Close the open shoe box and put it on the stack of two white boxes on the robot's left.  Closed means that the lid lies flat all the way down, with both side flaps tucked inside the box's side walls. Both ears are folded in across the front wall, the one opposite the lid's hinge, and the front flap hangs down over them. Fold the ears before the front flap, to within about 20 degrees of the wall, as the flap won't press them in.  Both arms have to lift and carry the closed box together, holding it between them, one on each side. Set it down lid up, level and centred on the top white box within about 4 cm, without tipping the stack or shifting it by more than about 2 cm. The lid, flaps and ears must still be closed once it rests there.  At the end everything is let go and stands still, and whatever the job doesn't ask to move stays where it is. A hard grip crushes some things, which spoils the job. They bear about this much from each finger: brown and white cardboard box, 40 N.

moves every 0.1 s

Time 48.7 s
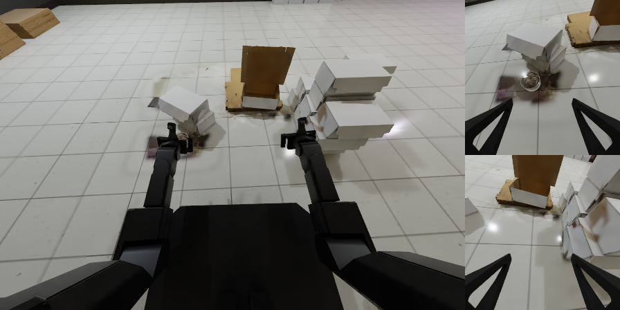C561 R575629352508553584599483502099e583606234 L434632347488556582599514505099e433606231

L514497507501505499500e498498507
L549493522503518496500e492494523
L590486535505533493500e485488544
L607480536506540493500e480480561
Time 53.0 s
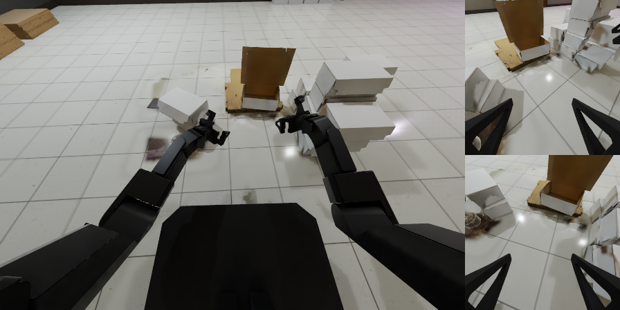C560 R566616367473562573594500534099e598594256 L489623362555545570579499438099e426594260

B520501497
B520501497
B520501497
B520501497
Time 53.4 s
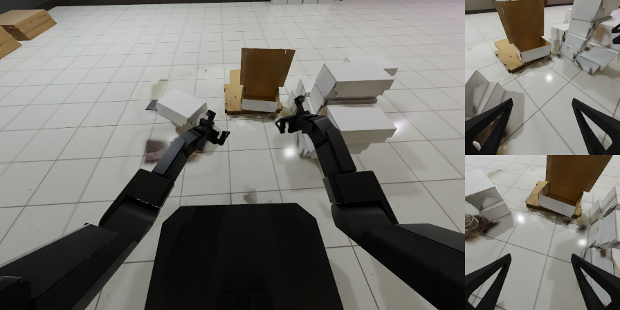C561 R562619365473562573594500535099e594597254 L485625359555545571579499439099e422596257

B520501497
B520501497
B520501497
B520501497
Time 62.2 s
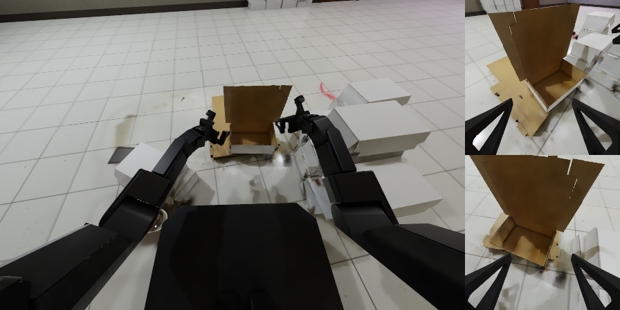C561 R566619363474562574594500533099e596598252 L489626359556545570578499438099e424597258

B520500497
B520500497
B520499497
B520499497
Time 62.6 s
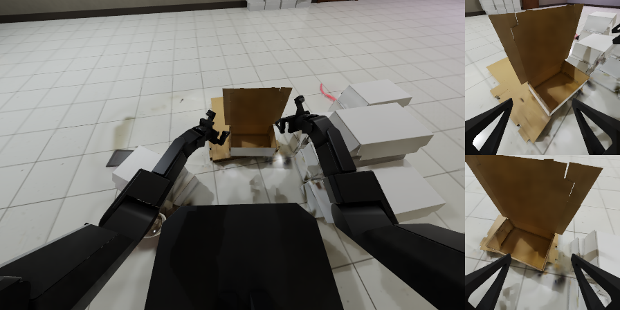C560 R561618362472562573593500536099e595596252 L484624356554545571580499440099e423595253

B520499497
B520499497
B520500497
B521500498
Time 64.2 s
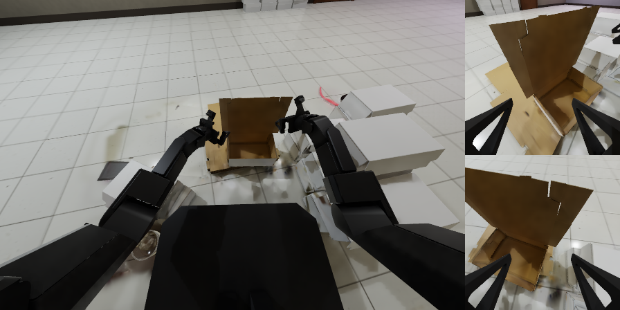C560 R566617365473562573594500535099e598595254 L489624359555545571579499439099e426595257

B511499499
B506499499
hold
hold
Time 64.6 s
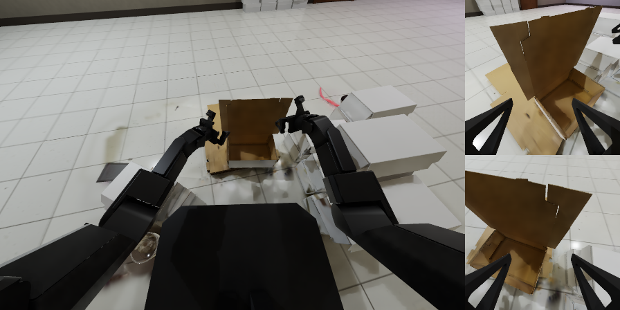C562 R567620363472562573593500536099e601598253 L489627356554545571580499440099e428597254

hold
R505502509500495500500 L501502515500502500500
R509506519500490500500 L503505530500505500500
R518509527499490499500 L502508541499505501500
R515506519499495499500 L502508526498503501500
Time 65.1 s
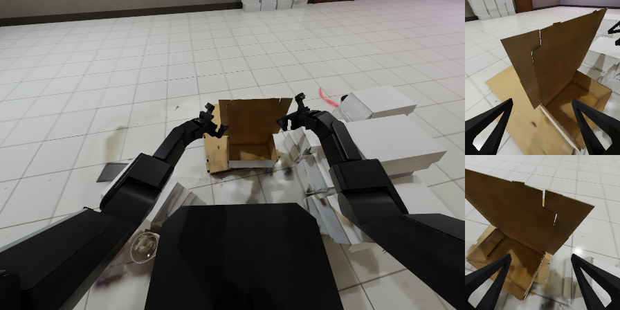C562 R569621369463561570588499548099e604593260 L488626368557544569577501436099e429592265

R508511516498495499500 L510513518497503500500
R499513515498491500500 L515514515498504500500
R503513518497492499500 L514513520497503501500
R508505516499496499500 L511503517
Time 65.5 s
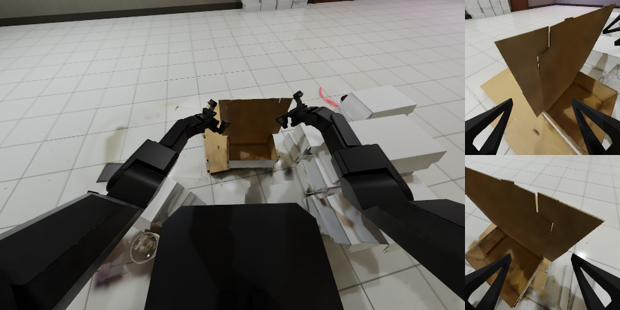C562 R568624376454561565582501557099e606587269 L490628375560544566574501433099e432587274

R505508511499496498500 L511505511
R498511508499496499500 L513509504
R497510508498496499500 L516507502
R496504508499497499500 L515502503
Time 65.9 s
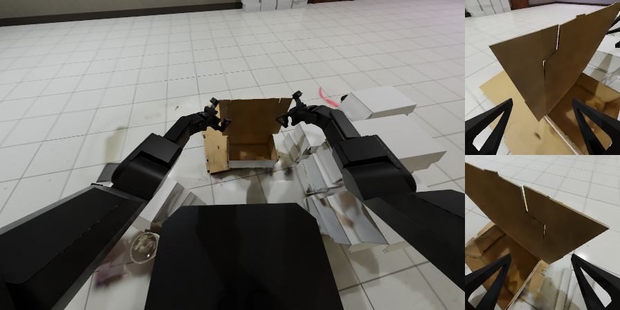C562 R569627379452562562579500561099e606582275 L491630378560545566574500433099e435584279

R496503508499497499500 L514500504
R493505506499496499500 L513502503
R493506506499497499500 L514502503
R492504506499497500500 L514502502
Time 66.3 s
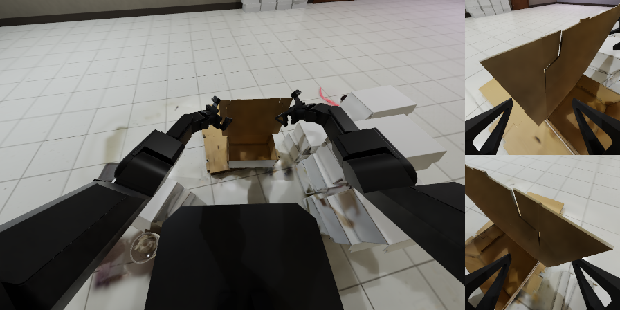C562 R568627381450562560577500564099e605579279 L493630380560545566574500433099e437583281

R493503503 L511502500
R495502502 L510502498
R495501500 L508502498
R495501500 L509502498
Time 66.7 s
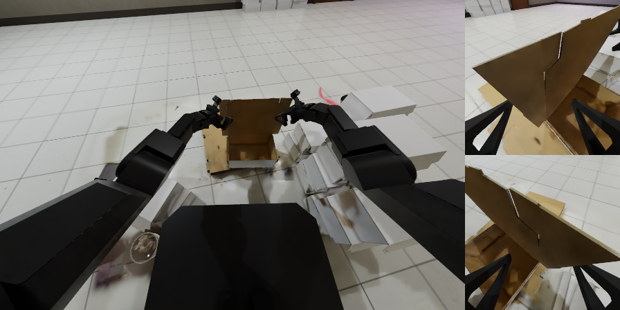C562 R568628382449562560576500564099e604578281 L494630380560545566574500433099e438582282

R495501500 L509502498
R495501501 L508500498
R495501501 L504499499
R497499501
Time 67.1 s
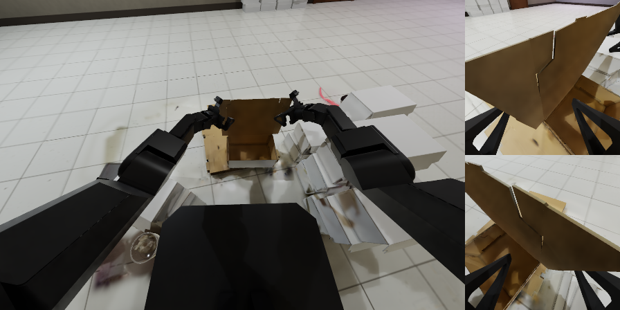C562 R567629382449563559576500565099e604578281 L496630380561545565574500432099e439582282

R499498501
hold
hold
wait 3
R500498499500500500479 L500499499500500500479
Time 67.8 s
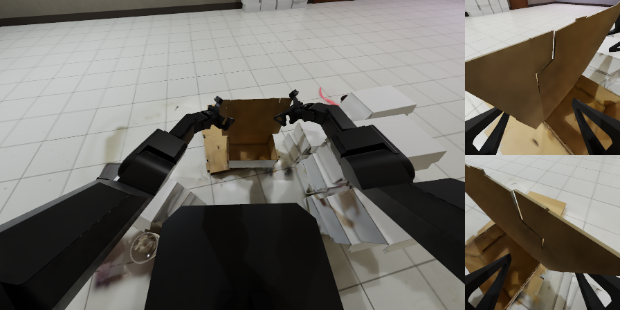C562 R567628382449563559576500565094e604578281 L496630380561545565574500432094e439582282

R500497499500500500479 L501498499500500500479
R502497498501500500469 L499498497500500500470
R503497496501500500483 L498498496500500500483
R503497495501500501471 L494498496501500499470
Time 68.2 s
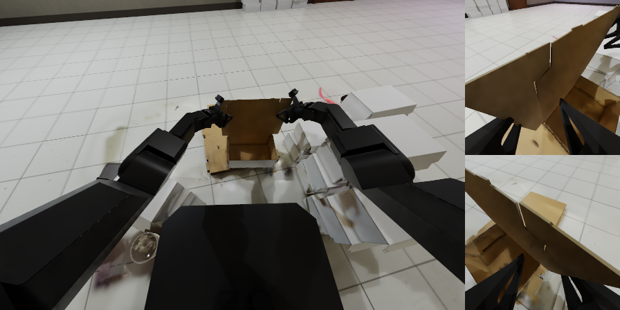C562 R566627382449563559575499566053e604578281 L497628380561545565573501431053e439582282

R506501493500501501482 L492502494500500499481
R508501493500501501472 L489506493499499500472
R506500494500501501484 L487505494499499500484
R506498496501501501479 L488504496499499500480
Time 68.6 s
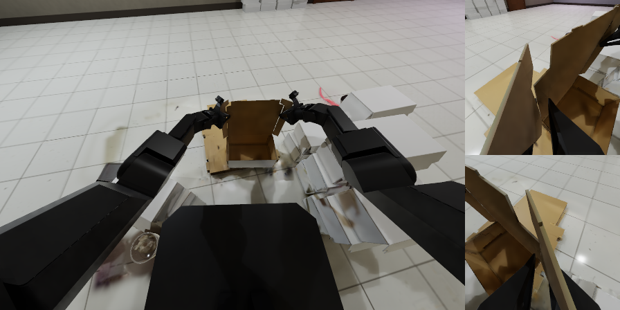C562 R567628380449563558575499566016e605579279 L497629378562545564572501430016e438583281

R505497498501501502490 L489504498499498500490
R505498498500501501495 L490503498499498500495
R505499498 L491504498
R504498499 L491504498
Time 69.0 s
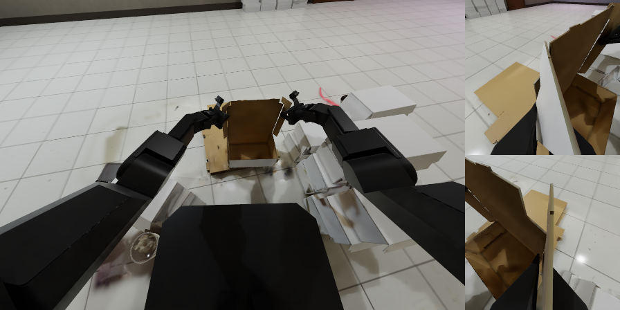C562 R567628380449563558575499566006e605579279 L497629378562545564572501430009e438584280

R504498499 L490504498
R504499499 L491504498
R503500499 L492503499
L495503499
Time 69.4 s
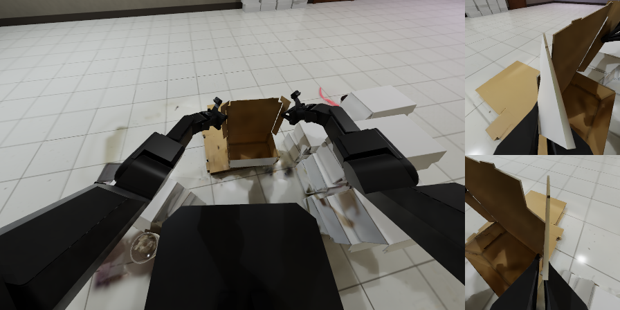C562 R568628379449563559575499566006e606579279 L495630377561546565573500431006e437584279

hold
L501498501
L501498501
L501498501
L502498501
L502498501
L502498501
L502497501
L502498500
L501499500
L501499500
R500500502500505500500 L500500500500492500500
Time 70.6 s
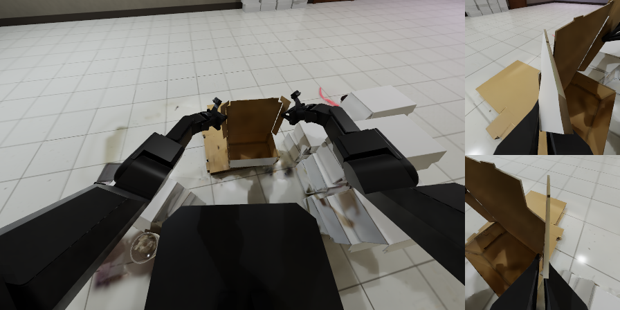C562 R569627380450563560576499565006e605580278 L493630378558547567575501434006e437585278

R500501503500510500500 L500500499500484500500
R495501502501510501500 L509500492501483498500
R489500502501510502500 L517501489501484497500
R486498502501512502500 L517497492501484498500
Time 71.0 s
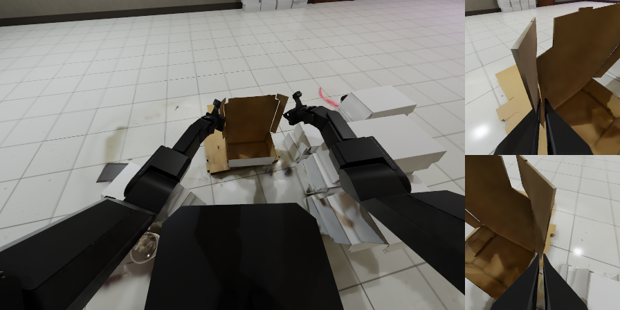C562 R571629381462563567587499550006e603585273 L491631378537547580590501457006e442593271

R486496500501514501500 L515494494501484498500
R486497498501514501500 L514494495501483498500
R486496499502514501500 L514497495501483499500
R487495500502515500500 L515498494501483498500
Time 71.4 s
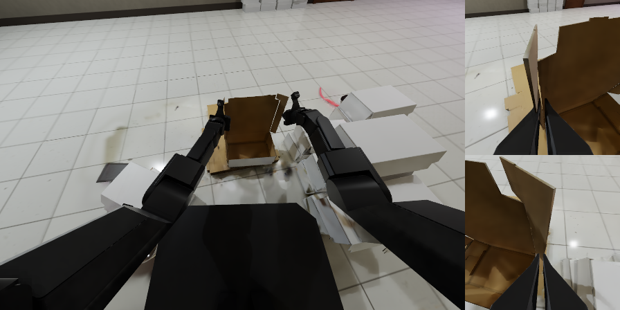C562 R570629380479563575596499528006e597592268 L492630378514546588599502483006e452598267

R488496500501515501500 L514499494500483498500
R487497500501507501514 L513500495500491498514
R490498500501501500514 L511502496499499499514
R497498501501500499509 L502503497499500500509
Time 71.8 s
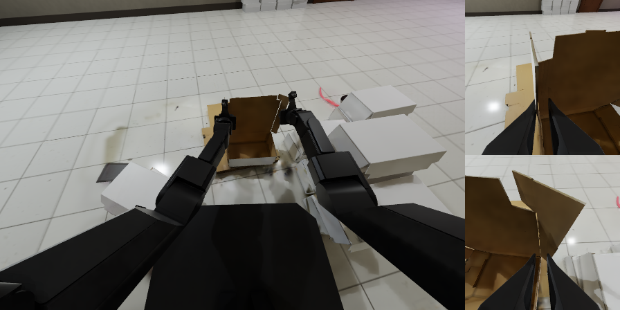C562 R567628380485562577598501518019e591596267 L495629377505545589600499495019e459599266

R498500500 L501503497
R498501500 L501503498
R498501499 L501503497e497499501
R494500497499499500507 L505503493499501501507
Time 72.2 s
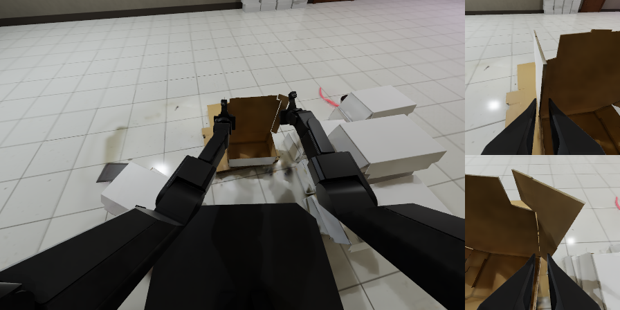C562 R567628380486562577598500518020e591596266 L495629377504545589600499496021e460599266

R492500494500499500507 L510501491500502501507
R491498494501500500505 L508501491
R490499495 L507498494
R487498498500499500507 L509496497501501500506
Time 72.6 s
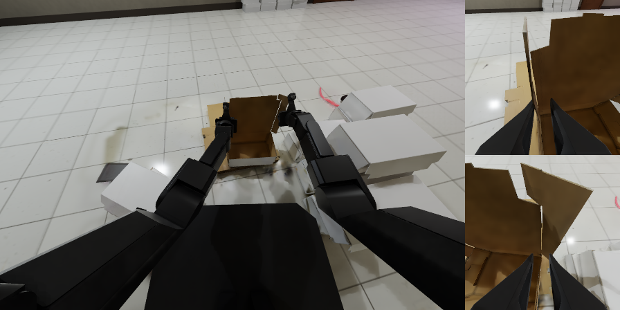C562 R566628378486562577598500518027e591597265 L497631374504546589600500496027e460600264

R487498500500499500507 L512496498501501500506
R487498500 L514496498e500495507
R487499500 L517497498e501495509
R488500499 L513496500501502502500
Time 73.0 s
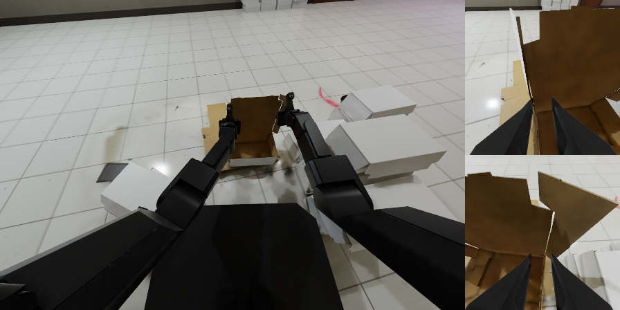C562 R564627378486562577598500517032e589598265 L501632372505547588600499495031e460600265

R490501499 L503494504
R492501499 L502493505
R493500500 L503493505
R493500500 L503493504
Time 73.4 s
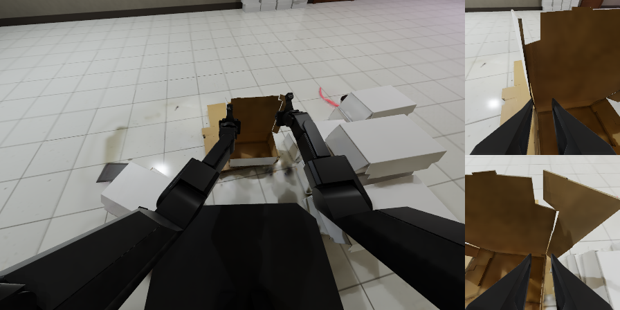C562 R563627377486562577598500518032e589598265 L501632373504547588600499496031e460600265

R494500500 L503493504
R496499500 L502494503
L501497502
hold
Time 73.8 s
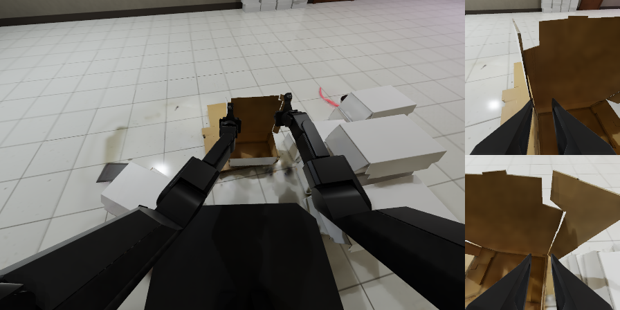C562 R562627377486562577598500518032e588598264 L501630373504546589600500495031e460599266

hold
hold
R506500495 L498498501
R512500489500501500500 L496496502500502500500
R526501490 L494496505
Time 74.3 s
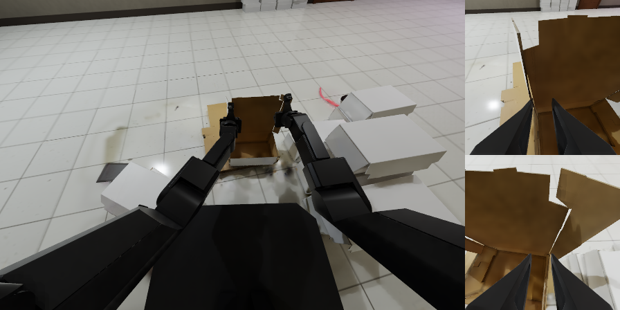C562 R561628375485562577598500519032e589598263 L502630374506546588600500493031e460599266

R538501495 L491497508
R539498508 L490499509
R528500517500503500500 L491501509
R509502520 L492503506e493493509
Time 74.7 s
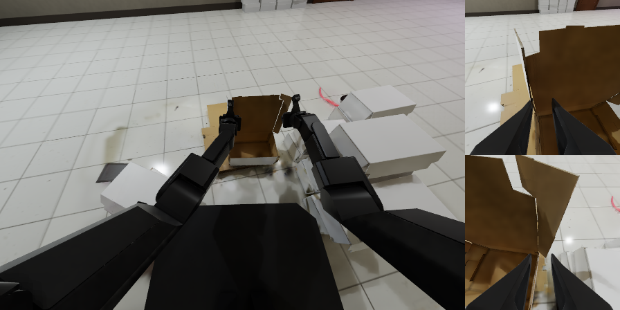C562 R572628377487562577598498518032e594596264 L502629376507545589600499493031e460597269

R499500520 L494503504e493494508
R491502511 L495502502
R486504504 L494503501
R486503500 L495503500
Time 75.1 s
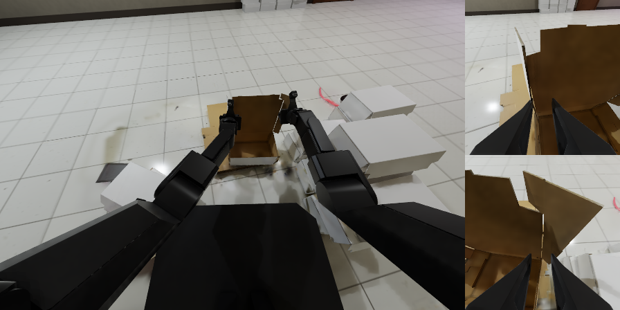C562 R568628381487562577598500517032e591595268 L502629377507545589600500493031e459596270

R488502500 L495502500
R491500500 L496501500
R493499501 L497501500
R493498501 L498501499e495496505
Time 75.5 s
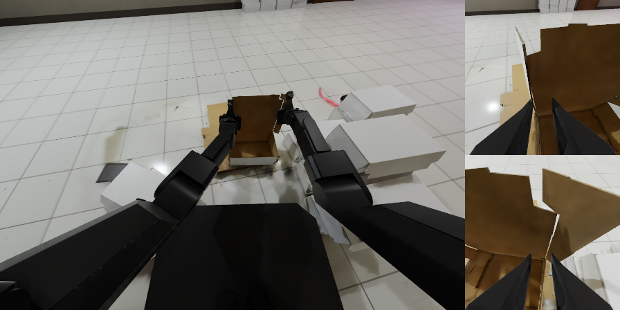C562 R564629381487562577599500517032e589596268 L502629377506546589600499493031e459596271

R492498501 L500501499e495496505
R491498501 L499499500
R493498501 L497499501
R497498501 L497500500
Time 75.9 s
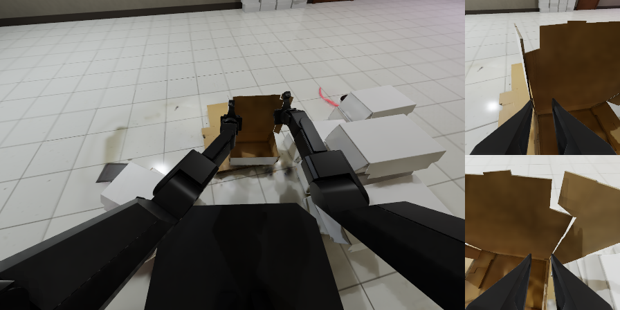C562 R561628381486562577598500517032e587596268 L503629377507546589600500493031e458595272

L497500500
R502499500 L497500500
R501498500 L497500500
R501498500 L497500500
R502499500 L497500500
L497500500
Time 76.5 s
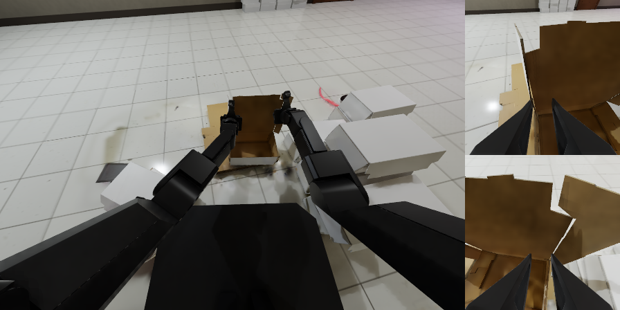C562 R561628381486562577598500517032e587596268 L503629377506546589600500493031e458595272

L497500500
hold
hold
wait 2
R502498486500501500500 L499499500
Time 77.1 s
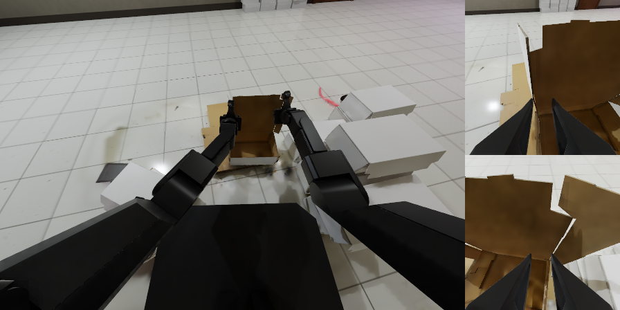C562 R561628381487562577599500517032e587597267 L502630377506546589600500493031e458595272

R505497472500503500500 L498498500500502500500
R517497473 L497498501
R533496485 L496498502
R546492500 L500498503
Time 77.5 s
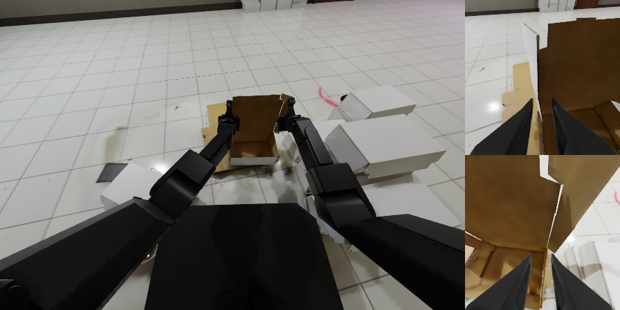C562 R568630372488563576599499516032e591600259 L500630377507546589600501492031e456595272

R541491506 L501498504
R526496507 L501497504
R515499512 L501497505
R510501516 L501498505e498493508
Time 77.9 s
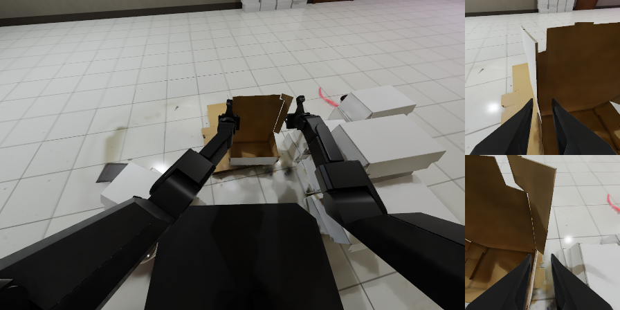C562 R576628375489562577599499515032e596597261 L501630378508546589600500492031e456595272

R509500517 L502499504e498493509
R504500514 L501497504
R500502510 L499499503
R497503508 L499501502
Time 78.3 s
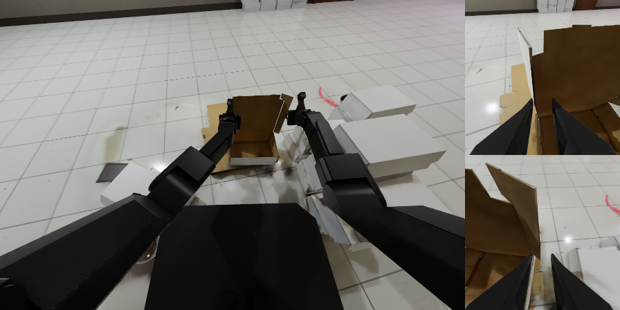C562 R578628379490562578599499514032e595595265 L502629378508545589600500491031e456593274

R496502508 L499500503
R493501509 L500499503
R492501509 L501498503
R494501507 L502499501
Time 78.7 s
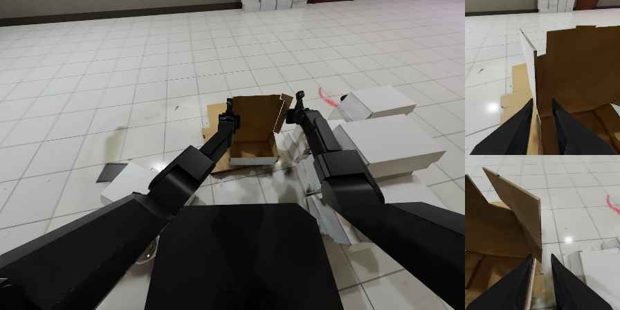C562 R576628382489562578599500514032e594594268 L501629379507545589600500492031e456593275

R496501504 L502500500
R498501502 L503499500
R497500502 L502500500
R497500502
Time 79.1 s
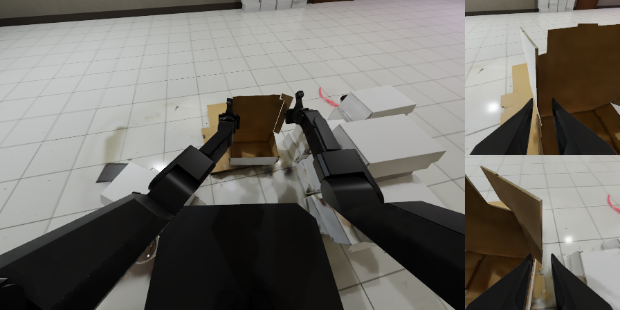C562 R576629382489562577599500514032e594594268 L501629379507546589600500492031e456593275

R497500502
R498499501
hold
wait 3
R499499506 L502500504
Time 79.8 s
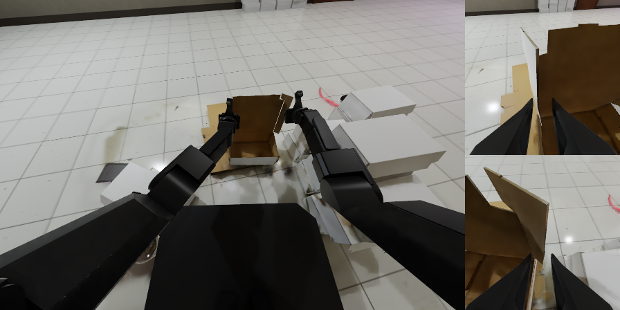C562 R575629383489562577599500514032e594593269 L500629379507546589600501492031e456593275

R497499512 L502501508
R493499509 L504501506
R489500502 L505500503
R487502495 L505501499
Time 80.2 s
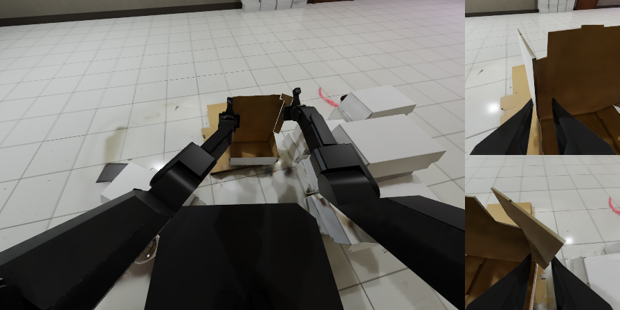C562 R573627386489562578599500514032e592592272 L501630382507546589600501492031e457591277

R486501493 L504500499
R485500492 L504499500
R485501492 L504499500
R487500494 L504499500e498496504
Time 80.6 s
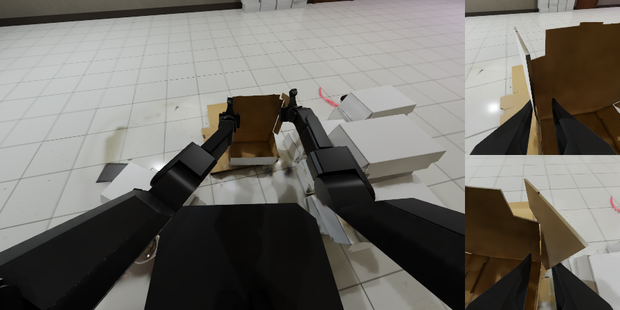C562 R569628384489562578599500514032e590594270 L501630381507546589600500492031e457591277

R489499495 L504498499e498496504
R491499496 L502497500
R490500496 L498499499
R490501496 L499501498
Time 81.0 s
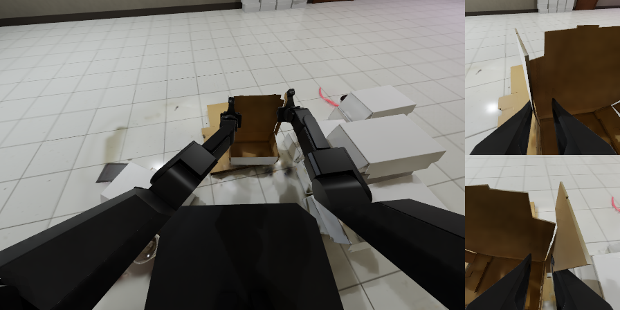C562 R566627383489562578599499514032e588595270 L503630382508546589600500491031e457590278

R491501496 L498502497
R493501497 L498502498
R495501497 L499501498
R497501497 L498501498
